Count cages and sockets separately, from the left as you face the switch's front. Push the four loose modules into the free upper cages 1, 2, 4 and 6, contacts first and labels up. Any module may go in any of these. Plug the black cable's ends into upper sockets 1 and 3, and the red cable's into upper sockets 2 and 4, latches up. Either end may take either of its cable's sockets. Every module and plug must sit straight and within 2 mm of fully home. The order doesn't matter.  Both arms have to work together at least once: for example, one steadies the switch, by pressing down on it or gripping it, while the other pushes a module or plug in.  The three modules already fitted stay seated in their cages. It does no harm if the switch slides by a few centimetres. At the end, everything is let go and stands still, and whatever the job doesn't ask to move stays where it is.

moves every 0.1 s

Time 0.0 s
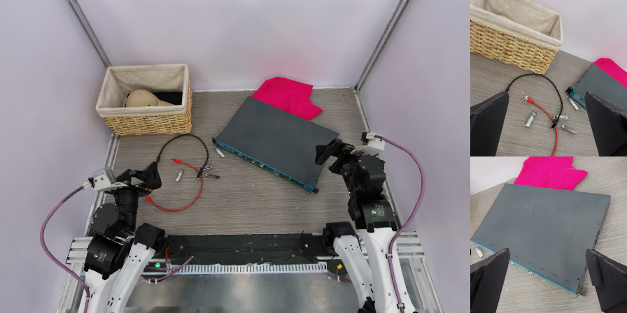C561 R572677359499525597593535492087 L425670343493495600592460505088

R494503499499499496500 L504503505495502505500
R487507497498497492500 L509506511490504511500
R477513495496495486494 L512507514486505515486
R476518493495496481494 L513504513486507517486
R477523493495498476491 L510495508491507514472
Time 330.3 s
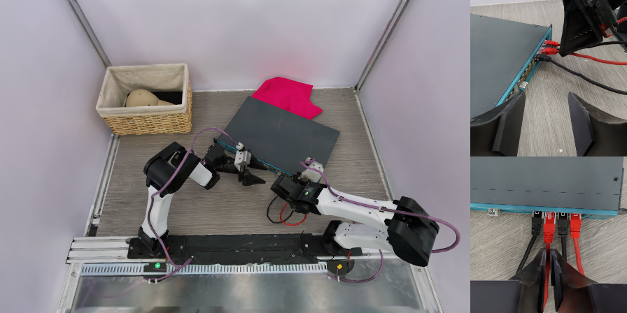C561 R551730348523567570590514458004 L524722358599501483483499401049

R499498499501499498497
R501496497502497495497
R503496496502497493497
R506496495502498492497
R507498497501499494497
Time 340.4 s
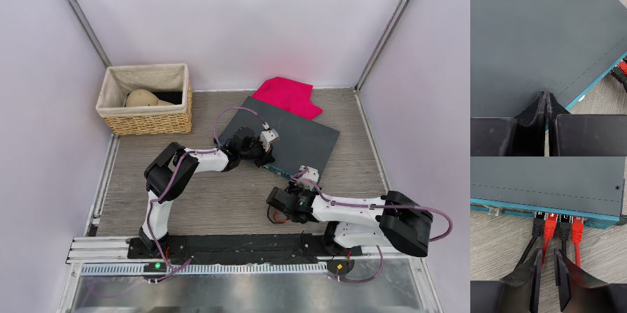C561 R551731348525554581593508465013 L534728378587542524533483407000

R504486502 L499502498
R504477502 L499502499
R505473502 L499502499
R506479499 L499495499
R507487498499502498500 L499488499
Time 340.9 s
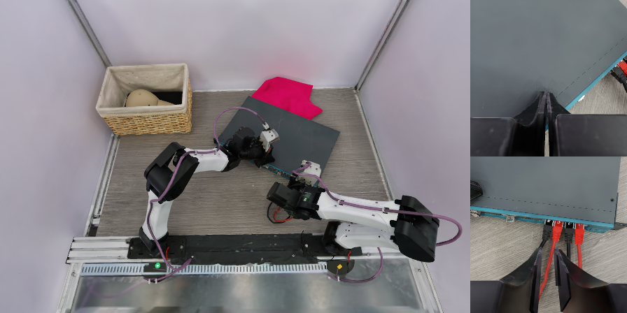C561 R550722349524553581593511466013 L534728378587542523533483407000

R508493495499502497511 L497475498500500501514
R506492495500503498511 L496461498500501501505
R503489495500503499515 L480454498503506500509
R503487496501503500508 L465448501507510497500
R504488496501504499513 L450445503512516493518
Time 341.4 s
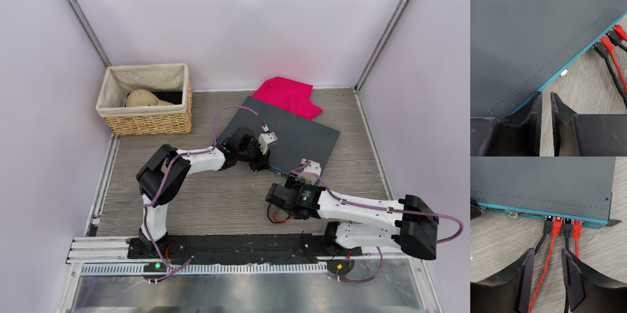C561 R549718346523555581594509467032 L526728370583554513530475408011

R506489495501504499508 L440442507517520489512
R505488496502504499513 L441437508522524486520
R506487496502504499508 L444436506525528484512
R506487497502504498512 L446439502526530484520
R506487497502504498507 L444445499525531484513
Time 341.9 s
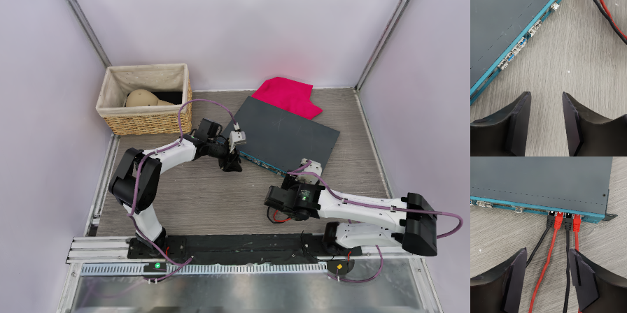C561 R547713344523556580594510466050 L499722367585552494509475404039

R506490499502504498508 L454450500524527485514
R507492500503504498500 L466449504524523484507
R508495501503504498500 L486451510524517484500
R507497503503503498500 L498457514523512486500
R507498504503503498500 L505463519521507487500
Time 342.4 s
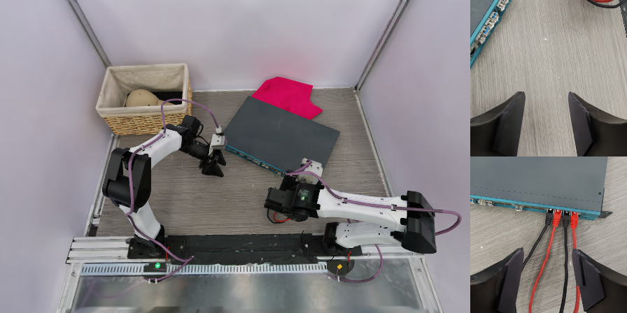C561 R547711342524556579593509466055 L485718362585548478488477403049

R506498505503503498500 L507465524521504488500
R506498505503503499500 L508464528521502487500
R505498505504503499500 L508464530521501488500
R505498505504503499500 L508467528519501489500
R504498504503502499500 L506472524517500491500
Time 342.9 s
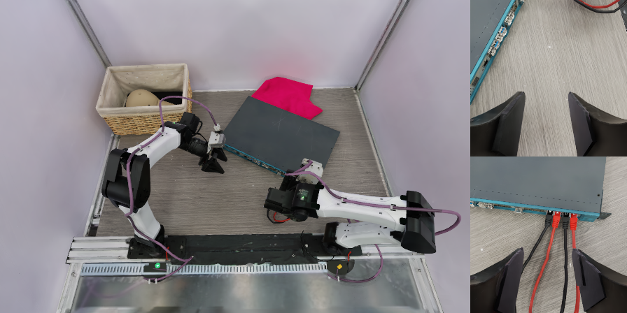C561 R548711343525555580593510465055 L487712365587544480484488402049

R504499503 L504481516512500494500
R503500501 L503492509507500497500
R502501501 L502499506503500499500
R502501500 L500503504
R501502500 L500503502
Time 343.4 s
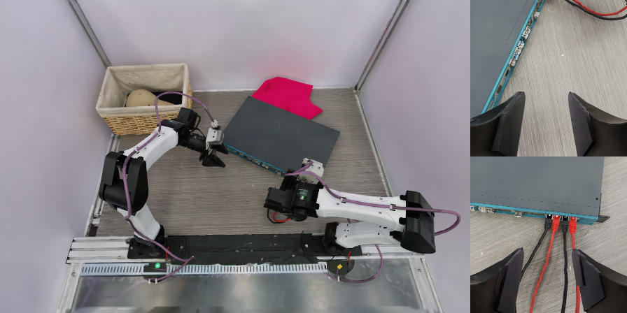C561 R548710343526553581593510464055 L488708368589542484483498401049

R501502499 L499504500
R501502499 L499504500
L499504500
L499504500
L499503500
L499504499
L499504499
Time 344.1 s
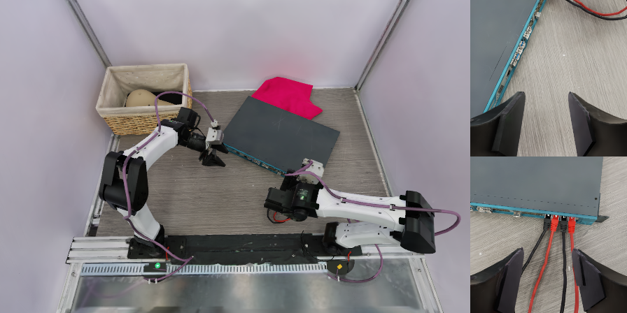C561 R548710343526553581593509464055 L488708369590541484483498401049

L500504499
L500503499
L499502499
hold
hold
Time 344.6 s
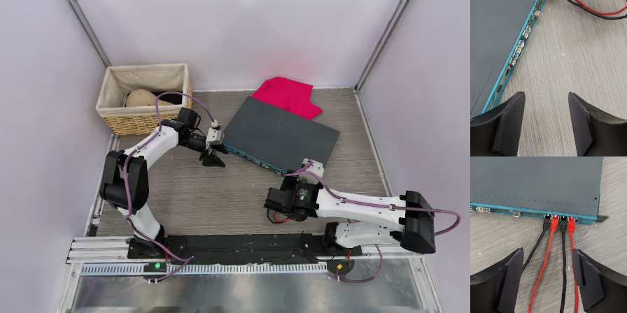C561 R549711343526553581593509464055 L488709368589542484483497401049

hold
hold
hold
hold
hold
